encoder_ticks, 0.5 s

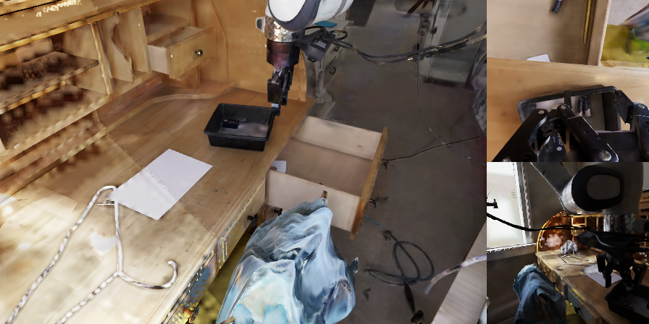R joints -2 22 1 -113 0 136 -22, 611 -5 117, 0 1 -100, -39 92 1, 54. Camera 148 613 525, 55 -58 -60, -73 -69 0
2026,2303,2062,764,2049,3597,1795,54

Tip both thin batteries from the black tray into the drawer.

2039,2421,2073,909,2027,3571,1747,54
